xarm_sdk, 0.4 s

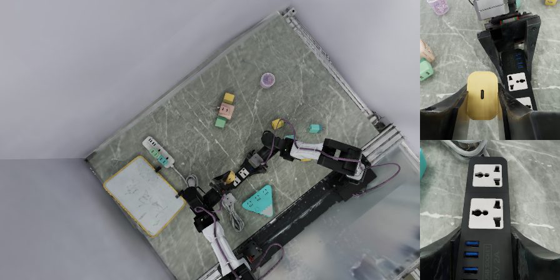R 286 45 18, -10 96 -25, 99 11 0, 50. L 317 118 137, 7 -98 -17, -97 -3 -24, 28. Camera 408 153 1347, 6 -5 -100, -61 -79 0
right.set_servo_cartesian([286.3, 45.2, 17.7, 179.3, -75.7, 96.9])
right.set_gripper_position(458)
left.set_servo_cartesian([316.8, 117.7, 136.8, -124.5, -73.0, -142.6])
left.set_gripper_position(255)

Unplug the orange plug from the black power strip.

right.set_servo_cartesian([283.9, 43.4, 13.0, 186.0, -74.5, 89.8])
right.set_gripper_position(623)
left.set_servo_cartesian([317.9, 117.9, 136.2, -125.2, -72.7, -142.2])
left.set_gripper_position(114)
